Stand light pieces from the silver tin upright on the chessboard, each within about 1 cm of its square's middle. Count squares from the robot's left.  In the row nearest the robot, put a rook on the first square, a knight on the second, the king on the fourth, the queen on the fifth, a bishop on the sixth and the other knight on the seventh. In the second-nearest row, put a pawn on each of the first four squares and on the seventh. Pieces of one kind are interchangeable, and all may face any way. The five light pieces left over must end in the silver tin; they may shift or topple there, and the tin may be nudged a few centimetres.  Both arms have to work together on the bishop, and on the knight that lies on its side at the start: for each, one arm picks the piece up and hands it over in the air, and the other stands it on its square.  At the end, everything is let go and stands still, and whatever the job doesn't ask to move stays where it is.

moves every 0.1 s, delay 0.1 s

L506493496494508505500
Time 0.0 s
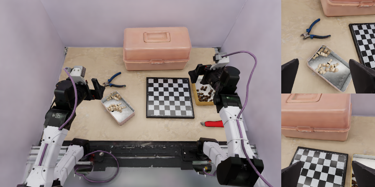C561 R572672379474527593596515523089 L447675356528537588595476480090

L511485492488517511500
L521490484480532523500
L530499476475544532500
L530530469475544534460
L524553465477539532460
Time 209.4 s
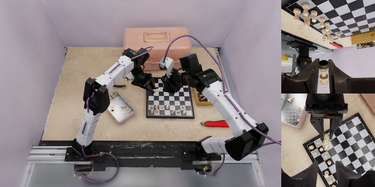C561 R531682360439570536550499586031 L519704365542588478551497586016

R497510499 L502499497497500498490
R497509499 L501499498
R497509499 L500499500500500499504
R498507499
R498504500 L499500501500500500490
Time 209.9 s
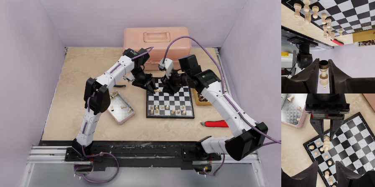C561 R530683359439571535550500587031 L520704365543587476551499586016

R499503501
R499502501 L500500500500500501504
hold
L500500500500500501490
hold
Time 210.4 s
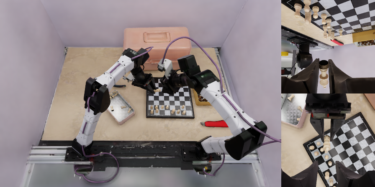C561 R530684360439571535550500587031 L519704365543587475550499586016

L500501500501500500504
hold
L500501500501500500490
R499502501
R497505501 L500501500501500500504
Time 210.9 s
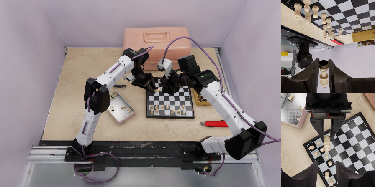C561 R530684360439571535550500587031 L519704365543587475550499586016

R493511504
R490516505499501500500 L500501500501500500490
R491515506
R493513508 L500498500501500500504
R495509508 L500497500
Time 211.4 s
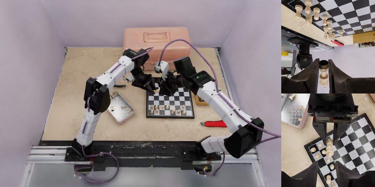C561 R526688360438572533548501588031 L519705365543587475550500587016

R497508508501503500500 L500497499501500500490
R497509507 L500497500
R498508507 L499497500501500500504
R498509507 L499497500
R498509506 L499497500501500500490
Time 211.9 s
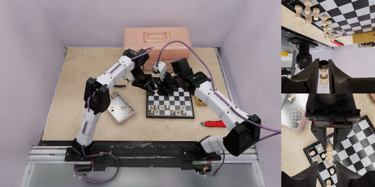C561 R524691361438571533548501588031 L519705365543587475550500587016

R499508505 L500497500
R500505505 L500497500501500500504
R501502504501503500500 L500496500
R502502504 L500496500500500500490
R502502503 L500496500
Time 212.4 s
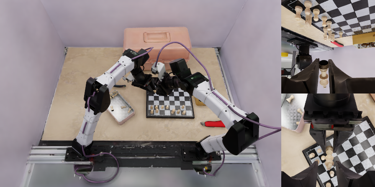C561 R523693362437571533548501588031 L519705365542587475550500587016

R503501503 L501496501501500499504
R503500502 L501496501
R502500502 L501496501501500499490
L501496501
L501497501500500499504
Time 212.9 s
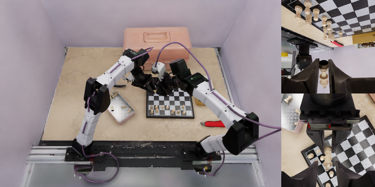C561 R524694363438571535550501587031 L519705365542587476550500587016

L500498500
hold
L500501498499500500490
L500501498
L500501499499500500504
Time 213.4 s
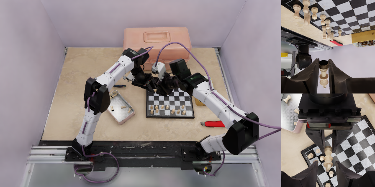C561 R524694363439571535550501587031 L519704365543587477550499587016

hold
L500501499499500500490
hold
L500501499499500500504
hold
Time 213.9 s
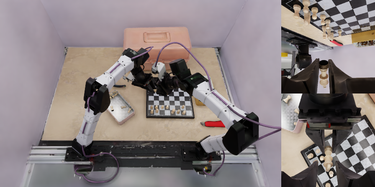C561 R524694363439571535550501587031 L519704365543587477550499587016

R500499500500500500478 L500501499499500500490
R500499499500500500478
R500499499500500500484 L500501499499500500504
R500499499500500500493
R500499499500500500493 L500501499500500500490
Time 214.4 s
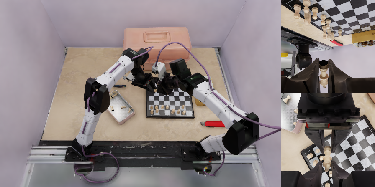C561 R524694363439571535550500586016 L519704365543587476550499587016

R500499499500500500493
L500501499500500500504
hold
L500501500500500500490
hold
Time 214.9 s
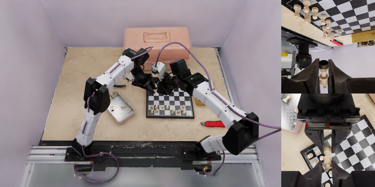C561 R524694363439571535550501586016 L519704365543587476550499587016

L500501500500500500519
L500501500500500500519
L500501500500500500516
hold
hold
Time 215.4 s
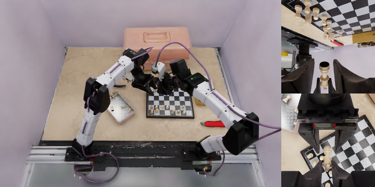C561 R524694363439571535550500586016 L519705365543587476550500587034

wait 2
L498497502
L496494503
L491489506
L487484508
L481478511
L477479512501502500500
R503498497498498497490 L469478510507505499500
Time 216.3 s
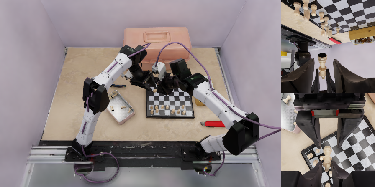C561 R524694363439571535550500586016 L516699368545587479549497587034

R506496494496496494490 L463480509513507497500
R513494488493491486490 L450480506523511497500
R519495484490486479490 L439471507535514495500
R527507477487481470490 L427468509550517497500
R534519469483479464490 L418473511560519500500
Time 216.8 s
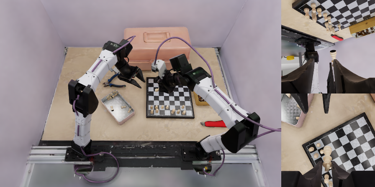C561 R526687361445579528543498590016 L496687367549587495555474580034

R539529463483478461490 L410489508564521509500
R540531464485479462490 L406500509564522518500
R536533470488482468490 L405506508554523528500
R530533479491486474490 L404506506543522536500
R521537488494490483490 L406508500532522541500
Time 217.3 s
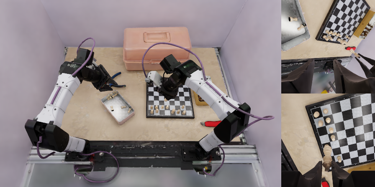C561 R536695351474596509523497597016 L461681360541581543573443537034

R515543492494494488490 L407514491523521544500
R509545497496496492490 L415518482515520544500
R503542503498496496490 L422518477510518543500
R500541505500496498490 L435517478506516538500
R498541506500497499490 L443517481504514534500
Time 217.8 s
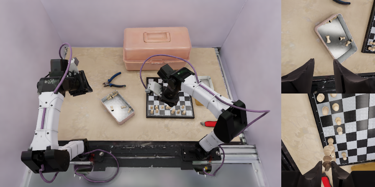C561 R540709347484599503520500598016 L433683352514581557596475511034

R498540505 L456514488502511527500
R498538506 L466513493501508522500
R498534505 L477509501500505515500
R499531504499497499490 L483507505499503511500
R499524503499497499490 L486505509499501507500
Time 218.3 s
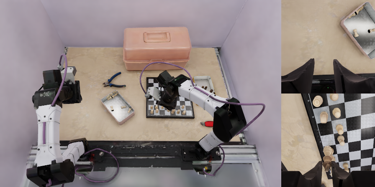C561 R540720348483598504520499598016 L424686346504580559600495500034

R500519502499497499490 L488504510499500506500
R501515502499497498490 L489504510499499505500
R502513500498497498490 L489504510499499505500
R502511499497497497490 L491504509499499504500
R503511498497497497490 L493502507
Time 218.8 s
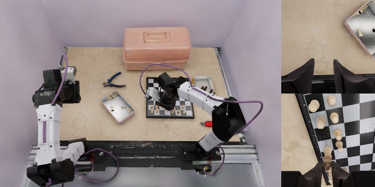C561 R539722349482598506519497598016 L422687347502581558600498499034

R504511497496497497490 L496500504
R503511497497497497490 L498499502
R503510497497498497490
R503507498498499498490
R502502499
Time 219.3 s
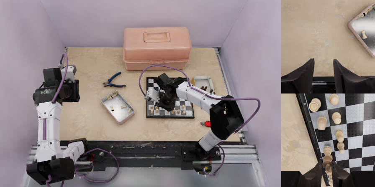C561 R540725349484599503517500598016 L421687348500581558600500500034

hold
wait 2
R501501500
R500503499
R500505499
R499506500
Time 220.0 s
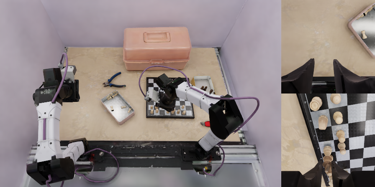C561 R540725348485599502517500599016 L421687348500581558600500500034

R499504501
R498502502
R498501502
R498501501
R499501501500500500520
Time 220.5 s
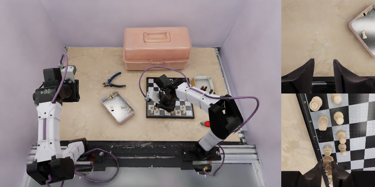C561 R540726348485599503517500599016 L421687348500581558600500500034

R499501501500500500519
R499501501500500500517
hold
hold
hold
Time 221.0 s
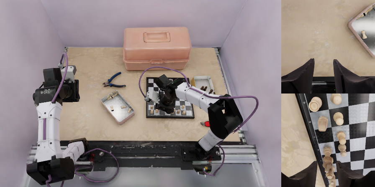C561 R540727348485599503517500599034 L421687348500581558600500500034

hold
R499495500
R499492500
R499481500
R499470500
R499456500
R502448497
R512439494499505501500
R521432492499509502500
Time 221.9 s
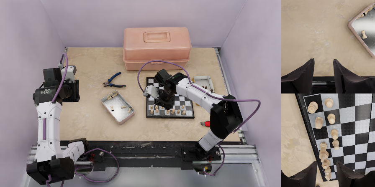C561 R538717351483599504517498599034 L421687348500581558600500500034

R546428490500521506500
R566427489501533509500
R589436487503547513500
R599444485505554516500
R604460485509559517500
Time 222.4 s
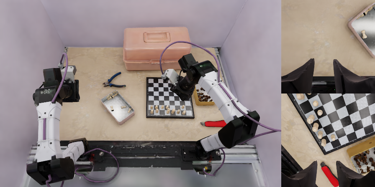C561 R560693353479596517550495587034 L421687348500581558600500500034

R603472488512560517500
R592484491515555515500
R583493496516550513500
R563498503517539509500
R549498509517531506500
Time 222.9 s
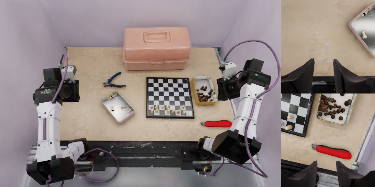C561 R603686348492590544597498523034 L421687348500581558600500500034

R527498511514518503500
R513497511512510502500
R503494510510504501500
R499493507508502501500
R499491505507502501500
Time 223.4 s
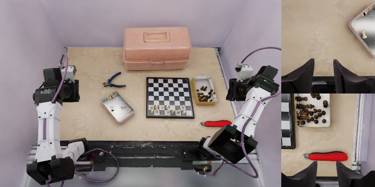C561 R613689350499586551600500502034 L421687348500581558600500500034

R498491504506502501500
R498491503506502501500
R497491503506501501500
R498492503505501500500
R499495502504501500500
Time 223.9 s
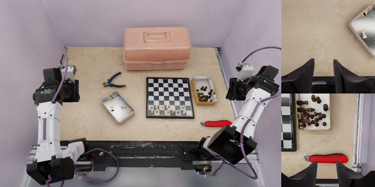C561 R613687351499583555600500502034 L421687348500581558600500500034

hold
hold
hold
hold
hold
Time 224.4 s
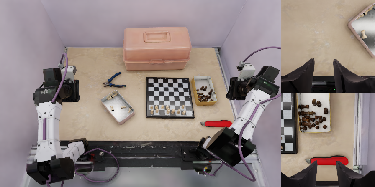C561 R612686351500582557600500501034 L421687348500581558600500500034

hold
hold
hold
hold
hold
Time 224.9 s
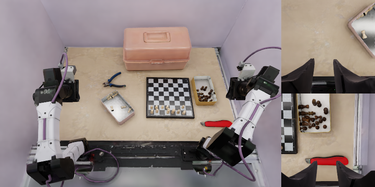C561 R612686351500582557600500501034 L421687348500581558600500500034

hold
hold
hold
hold
hold
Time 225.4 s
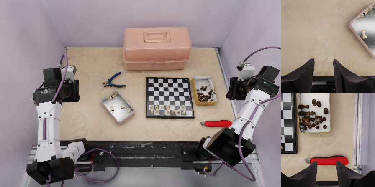C561 R612686351500582557600500501034 L421687348500581558600500500034

done
